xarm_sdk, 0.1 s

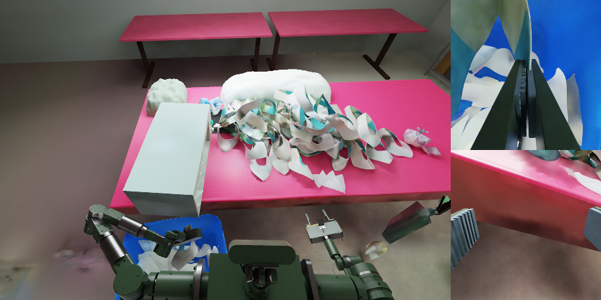R 396 -398 11, 94 2 -34, 13 -94 31, 86. L 278 273 -59, 25 -18 -95, 23 -94 24, 2. Camera -101 76 1132, 65 2 -76, 2 -100 -1
right.set_servo_cartesian([395.5, -397.6, 10.8, 138.1, -62.4, 46.3])
right.set_gripper_position(850)
left.set_servo_cartesian([278.2, 273.3, -59.2, 166.1, -11.0, 16.4])
left.set_gripper_position(17)

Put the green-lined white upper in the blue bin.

right.set_servo_cartesian([394.6, -396.9, 8.9, 138.1, -62.4, 46.4])
right.set_gripper_position(841)
left.set_servo_cartesian([267.3, 324.9, -90.4, 172.0, -16.3, 16.5])
left.set_gripper_position(0)
